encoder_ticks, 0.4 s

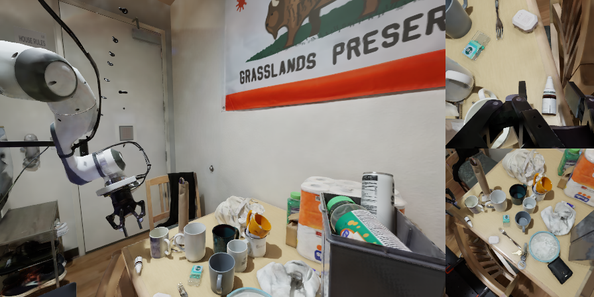R joints 24 23 25 -123 -42 104 0, 383 239 144, 11 -68 -73, -94 16 -30, 48. Camera 248 -463 534, 62 77 -12, 78 -63 0
2323,2304,2333,652,1570,3233,2052,48

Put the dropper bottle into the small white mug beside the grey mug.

2351,2389,2325,722,1539,3169,2037,48
